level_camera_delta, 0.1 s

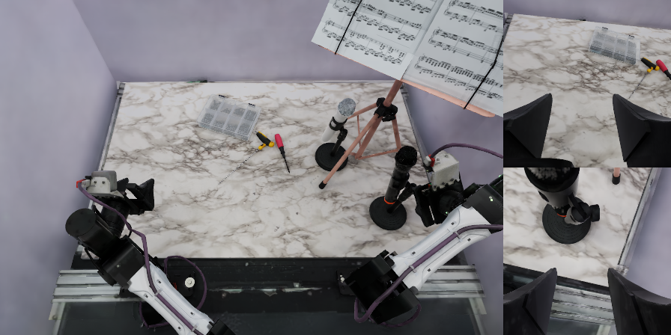R 451 750 322, -5 76 65, 92 -21 32, 57. L -283 720 370, 12 6 99, 98 -18 -11, 67. Camera 963, 0 87 50, 100 0 0

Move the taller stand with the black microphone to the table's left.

R495496521524483526494 L502491500502502503499
